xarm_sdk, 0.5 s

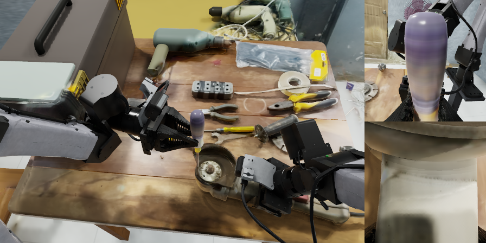R 218 -156 30, 9 48 -87, 98 -19 0, 64. L 257 -17 201, -24 -97 1, -96 23 14, 24. Camera 12 -47 636, 54 11 -84, 11 -99 -6
right.set_servo_cartesian([218.3, -156.5, 30.0, 180.0, -29.2, 79.1])
right.set_gripper_position(583)
left.set_servo_cartesian([256.5, -16.7, 201.0, 84.8, -82.1, -8.4])
left.set_gripper_position(218)

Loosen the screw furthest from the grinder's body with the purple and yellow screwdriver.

right.set_gripper_position(452)
left.set_servo_cartesian([256.1, -18.8, 220.8, 57.3, -85.6, 18.9])
left.set_gripper_position(0)
